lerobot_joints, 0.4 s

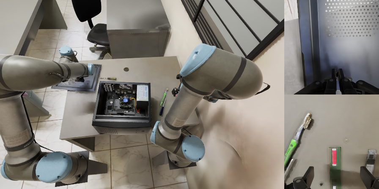R joints 56 -70 132 -151 -90 -37, 429 -441 50, 0 0 -100, 5 -100 0, 88. L joints 80 -52 99 -136 -91 -90, 638 330 50, 0 0 -100, 98 -18 0, 8. Camera -59 -14 980, 48 -12 -87, -13 -99 6
{"right_j1.pos": 56.0, "right_j2.pos": -69.5, "right_j3.pos": 131.6, "right_j4.pos": -150.6, "right_j5.pos": -90.1, "right_j6.pos": -37.1, "right_grip.pos": 100, "left_j1.pos": 80.1, "left_j2.pos": -52.2, "left_j3.pos": 99.3, "left_j4.pos": -136.2, "left_j5.pos": -91.2, "left_j6.pos": -89.9, "left_grip.pos": 9}

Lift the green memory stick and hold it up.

{"right_j1.pos": 55.9, "right_j2.pos": -69.2, "right_j3.pos": 131.8, "right_j4.pos": -151.1, "right_j5.pos": -90.3, "right_j6.pos": -38.3, "right_grip.pos": 100, "left_j1.pos": 80.1, "left_j2.pos": -52.2, "left_j3.pos": 99.3, "left_j4.pos": -136.2, "left_j5.pos": -91.2, "left_j6.pos": -89.9, "left_grip.pos": 0}
